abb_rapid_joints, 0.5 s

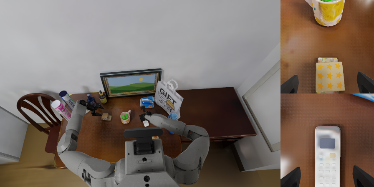R joints -42 -38 73 100 -102 -37 -59, 548 -54 91, 40 10 -91, 26 -97 1, 65. L joints 43 51 -52 -57 24 -18 86, 612 364 148, -12 -74 -66, -99 17 0, 73. Camera -86 16 1476, 55 -3 -83, -8 -100 -2
T_ROB_R: MoveAbsJ [-41.7,-37.6,73.1,100.2,-102.0,-36.6,-58.7], vmax, fine, tool0;
T_ROB_R: g_MoveTo 65.4;
T_ROB_L: MoveAbsJ [42.6,51.1,-51.6,-57.2,23.9,-18.5,85.9], vmax, fine, tool0;
T_ROB_L: g_MoveTo 73.0;

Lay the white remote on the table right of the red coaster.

Stop;
